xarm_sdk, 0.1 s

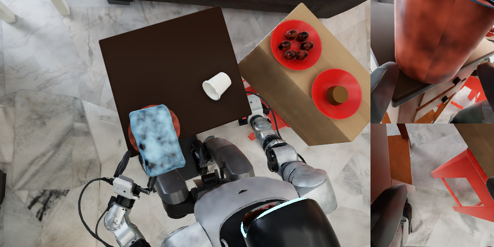R 215 -258 581, 52 -21 -82, -11 -98 18, 78. L 174 168 798, 73 -67 -17, -62 -74 27, 78. Camera 206 142 1615, 3 -15 -99, -34 -93 13
right.set_servo_cartesian([214.8, -258.0, 580.9, 167.5, -32.4, 0.6])
right.set_gripper_position(850)
left.set_servo_cartesian([174.4, 168.1, 798.4, 122.1, -71.8, 16.6])
left.set_gripper_position(850)

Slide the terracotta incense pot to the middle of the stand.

right.set_servo_cartesian([216.7, -259.9, 583.8, 168.0, -32.8, 2.5])
left.set_servo_cartesian([176.8, 166.5, 798.5, 122.0, -71.9, 16.7])
